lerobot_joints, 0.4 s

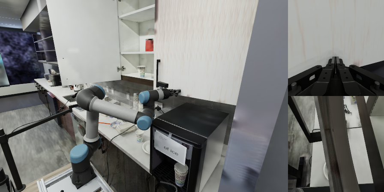R joints -237 -80 94 -194 -49 1, 596 -375 639, 96 -28 1, -28 -96 0, 1. Camera -248 -848 890, 69 66 -29, 69 -72 0
{"j1.pos": -236.9, "j2.pos": -80.2, "j3.pos": 93.8, "j4.pos": -194.4, "j5.pos": -49.5, "j6.pos": 0.8, "grip.pos": 1}

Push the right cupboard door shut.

{"j1.pos": -234.4, "j2.pos": -79.2, "j3.pos": 91.6, "j4.pos": -192.9, "j5.pos": -50.5, "j6.pos": 0.3, "grip.pos": 0}
